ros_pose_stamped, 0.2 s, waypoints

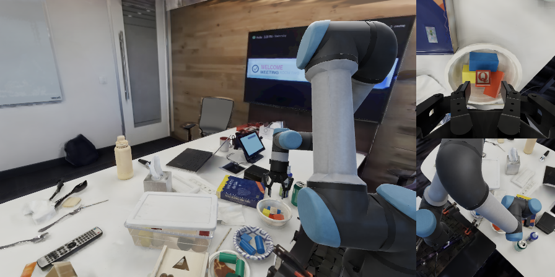R 364 -260 119, -19 31 -93, -92 -38 6, 45. Camera 91 546 662, 62 -71 -34, -75 -66 3
pose: {position: {x: 0.3639, y: -0.2600, z: 0.1186}, orientation: {x: -0.812, y: 0.553, z: 0.169, w: 0.078}}
gripper: {position: 0.0450}

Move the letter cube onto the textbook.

pose: {position: {x: 0.3646, y: -0.2508, z: 0.1090}, orientation: {x: -0.809, y: 0.555, z: 0.176, w: 0.080}}
